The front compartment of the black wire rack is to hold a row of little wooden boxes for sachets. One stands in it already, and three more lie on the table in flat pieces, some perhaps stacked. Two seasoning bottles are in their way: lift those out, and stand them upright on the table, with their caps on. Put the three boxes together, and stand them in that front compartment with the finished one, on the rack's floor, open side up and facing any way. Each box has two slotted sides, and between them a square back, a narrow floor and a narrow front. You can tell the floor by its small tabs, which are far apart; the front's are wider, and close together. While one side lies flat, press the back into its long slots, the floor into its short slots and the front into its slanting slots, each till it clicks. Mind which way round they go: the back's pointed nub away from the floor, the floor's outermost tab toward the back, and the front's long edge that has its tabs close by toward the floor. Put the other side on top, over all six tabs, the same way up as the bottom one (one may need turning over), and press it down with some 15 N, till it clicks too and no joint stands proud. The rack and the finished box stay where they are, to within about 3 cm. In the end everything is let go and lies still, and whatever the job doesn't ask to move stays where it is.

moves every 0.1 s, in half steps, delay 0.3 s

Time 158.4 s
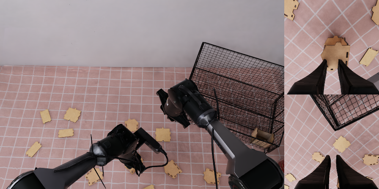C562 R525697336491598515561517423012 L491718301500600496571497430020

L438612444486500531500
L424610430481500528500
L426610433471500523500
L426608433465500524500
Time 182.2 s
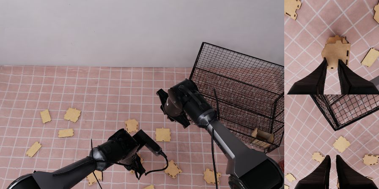C562 R525697336491598515561517423012 L491717301500600503571502430020

L511636522492500501500
L510574513495500505500
L510512503499500508500
L506488501501500508500
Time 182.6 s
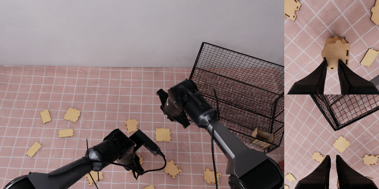C562 R525697336491598515561517423012 L491718301505600502571498429020

L504472498501500508500
L506480503
L507484507
L507492511502502502500
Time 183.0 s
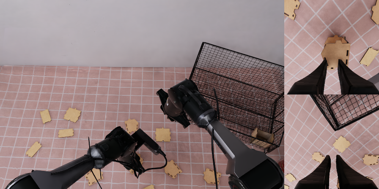C562 R525697336491598515561517423012 L491717301502600500571498430020

L507500511
L505504509502502502540
L503506506500500502540
L501504506500500502534
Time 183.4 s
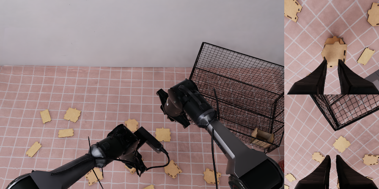C562 R525697336491598515561517423012 L492714301502600500571499430020

L502504504500502502515
L502504504502502502505
L502504504
L502504504
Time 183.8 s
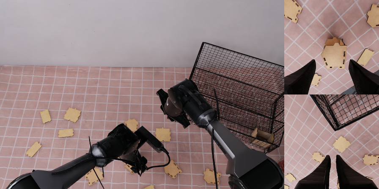C562 R525697336491598515561517423012 L493714302502600500571499430067

L502502504
hold
hold
hold
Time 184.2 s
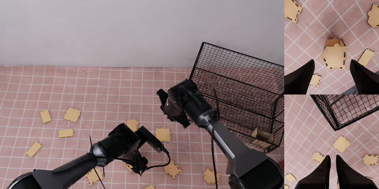C562 R525697336491598515561517423011 L493715302501600500571499430067

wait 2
L508504501
L514508504
L518514504
L518520504
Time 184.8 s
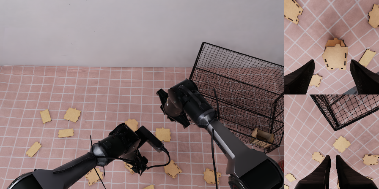C562 R525697336491598515561517423011 L493715302501600500571500429067

L514518502
L510514503
L508508503
L506504503
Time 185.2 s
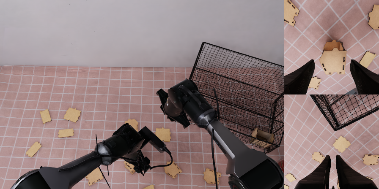C562 R525697336491598515561517423011 L495718302499600499570500429067

L504502500
hold
L504502500500498500474
L502502500500498500474
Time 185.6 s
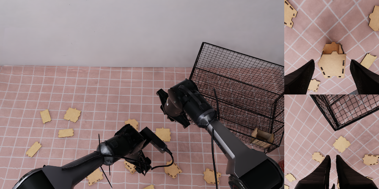C562 R525697336491598515561517423011 L495718303500600499570500429067

L500500500500500500486
L500500500500500500491
L500500500500500500491
L500500500500500500491
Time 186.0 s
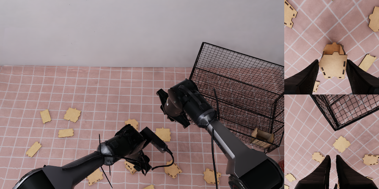C562 R525697336491598515561517423011 L496718303500600500571500429051

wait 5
L500498500
L498496500
L498492498
L498492498
L498494498
L498494498
L498494498
L498494498
L498494498
L498494498
L500494500
L500494500
hold
hold
hold
hold
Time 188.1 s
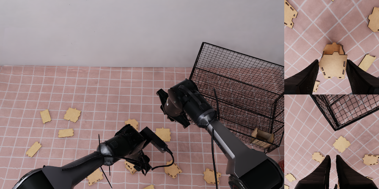C562 R525697336491598515561517423011 L496718303500600500571500429051

hold
L500498500
L500496500
L498488500
L498482500500498502490
L498474502
L496468502
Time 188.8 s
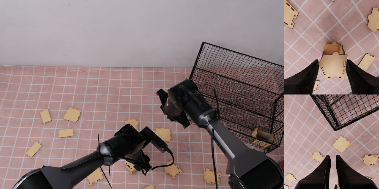C562 R525697336491598515561517423011 L496717303500600500571500429051

L498476500
L498488500
L498506502
L500518502
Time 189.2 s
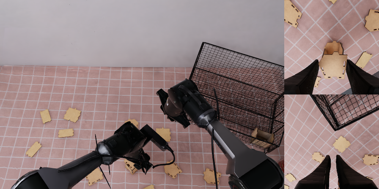C562 R525697336491598515561517423011 L496712303500600500571500430051

L500524502
L500530500500500500490
L500532500
L500530500
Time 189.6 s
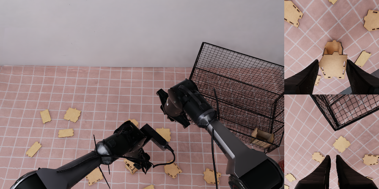C562 R525697336491598515561517423011 L496712303500600500571500430051

L500526500
L500524500
L500520500
L500518500
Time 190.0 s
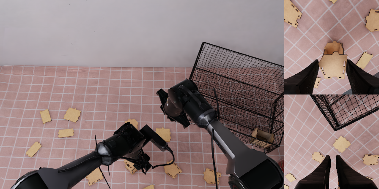C562 R525697336491598515561517423011 L495714303500600501571500430051

L500518498
L500516498
L500516498
L498512500
L500508500
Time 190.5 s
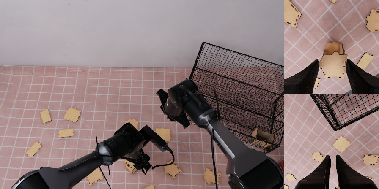C562 R525697336491598515561517423011 L496715303500600501571500430051

hold
hold
hold
hold
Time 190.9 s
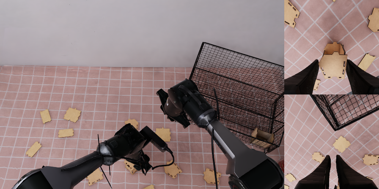C562 R525697336491598515561517423011 L495717303500600500571501430051

L498502500
L498502500
L500504500
L500506500
L500508498
L500508498
L502506498
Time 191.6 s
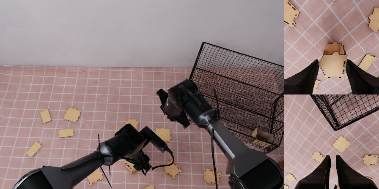C562 R525697336491598515561517423011 L495718303500600500571501430051

L500506498
L500506498
L500506500
L500506500
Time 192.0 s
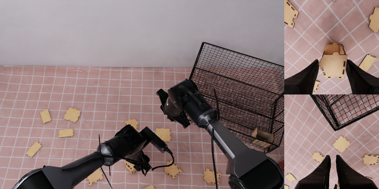C562 R525697336491598515561517423011 L496718303500600501571501429051

L500504500
L500504500
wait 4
L498506500
L498508498
L496512498498500502490
L496518498
L494522497498502504490
L495526495497502506490
L493528495495500505490
L493530495495500505490
L493530495495500505490
L493530495495500505490
L493530495495500505490
L493530495495500505490
L493530495495500505490
L493530495495500505490
L493530495495500505490
L493530495497500506490
L493530495495500505490
L493530495495500505490
L493530495495500505490
L493530495495500505490
L493530495495500505490
L487546490493500509490
L482560486491500511490
L472590479486500516490
L465612472481500522490
L457620469481500526490
L450632464480498532490
L446636461478500536490
L442642461477500540490
L445642459476498533490
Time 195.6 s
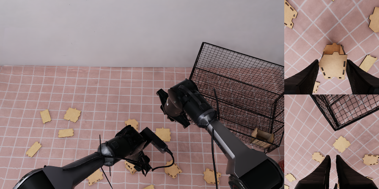C562 R525697336491598515561517423011 L496719303500600501571501429051

L445644457473498525490
L447642459474498519490
L451640458474498515490
L453640458480498516490
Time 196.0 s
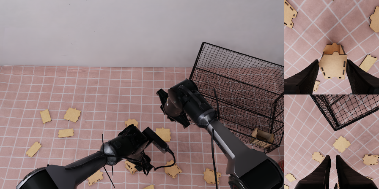C562 R525697336491598515561517423011 L496719303497600500571502429051

L452638460484500518490
L450640460485500524490
L449640460484500530490
L445642459482500536490
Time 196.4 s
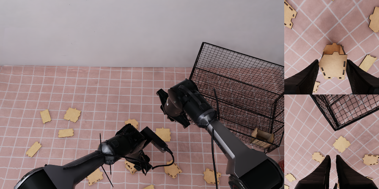C562 R525697336491598515561517423011 L496719303500600500571500429051

L443644459479500542490
L443642459476498535490
L445642459472498529490
L447642457471498521490
